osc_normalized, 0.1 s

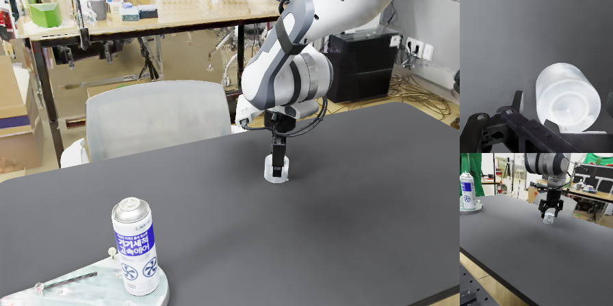R 644 19 29, -1 0 -100, 91 -42 -1, 88. Camera -148 406 605, 81 -27 -52, -32 -95 0

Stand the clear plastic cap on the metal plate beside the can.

[0.000, 0.000, 0.000, -0.003, -0.002, 0.002, -0.08]
